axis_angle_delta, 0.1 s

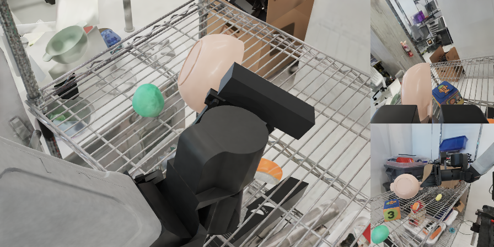R 534 17 189, 82 55 -13, 45 -78 -44, 3. Camera 235 -228 605, 47 47 -75, 71 -71 0

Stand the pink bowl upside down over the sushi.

position: -0.6 0.6 0.0; rotation: 0.81 0.58 -0.08 34.8; gripper: 0.0
